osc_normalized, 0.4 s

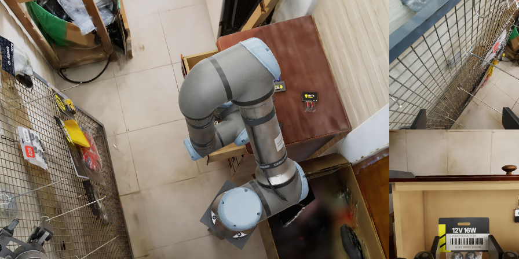R 225 -508 16, 0 0 -100, 74 -67 0, 58. L 374 143 613, 48 -2 -88, -2 -100 1, 87. Camera 42 -67 1764, 14 -20 -97, -83 -56 0

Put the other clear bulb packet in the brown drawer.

[-0.040, 0.021, -0.648, 0.000, 0.000, 0.000, -0.31, 0.000, 0.000, 0.000, 0.000, 0.000, 0.000, -0.99]
